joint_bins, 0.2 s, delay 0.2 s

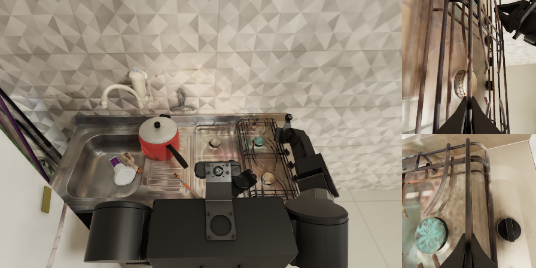R joints -46 27 23 -37 -49 9 41, 656 -361 189, 65 19 -73, -2 -96 -26, 6. L joints 14 12 -46 82 66 34 -16, 405 -202 198, 59 -66 -46, 2 -56 83, 5. Camera -188 34 1092, 69 0 -72, -1 -100 0

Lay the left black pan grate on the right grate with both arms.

128 128 128 128 128 128 128 0 130 127 125 128 131 129 130 0
